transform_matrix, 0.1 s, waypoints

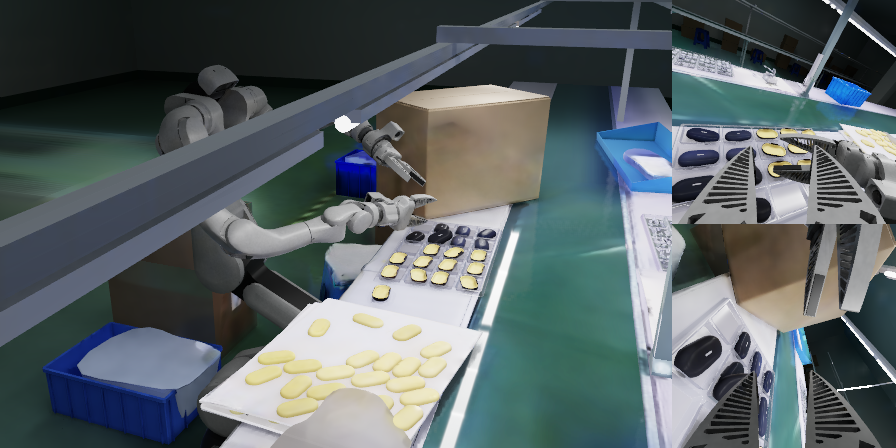R 543 303 124, 43 88 -18, 33 3 94, 66. L 483 359 201, 78 -49 -39, -35 -86 38, 76. Camera 971 -1660 803, -33 88 -34, 94 35 0
right matrix: -0.840 0.328 0.432 0.543 0.466 0.028 0.884 0.303 0.278 0.944 -0.176 0.124; gripper: 0.066
left matrix: 0.519 -0.347 0.781 0.483 0.157 -0.859 -0.487 0.359 0.840 0.375 -0.391 0.201; gripper: 0.076

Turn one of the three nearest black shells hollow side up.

right matrix: -0.760 0.472 0.447 0.547 0.492 -0.030 0.870 0.304 0.424 0.881 -0.209 0.118
left matrix: 0.540 -0.334 0.772 0.471 0.243 -0.817 -0.524 0.350 0.806 0.471 -0.360 0.206; gripper: 0.084
